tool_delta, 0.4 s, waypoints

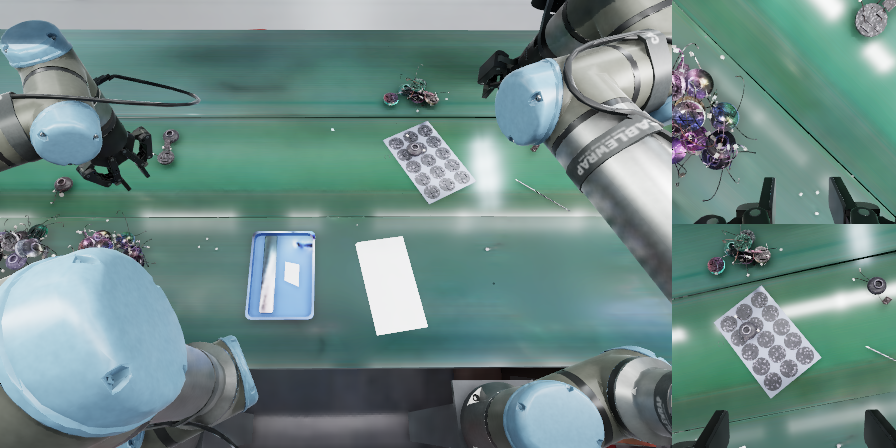R 308 525 508, -1 95 32, 98 7 -18, 88. L -390 682 443, 0 100 0, 70 0 72, 38. Camera 872, 1 89 45, 100 -1 0

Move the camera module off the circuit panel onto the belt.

R535433687492479528501 L500500500500500500501
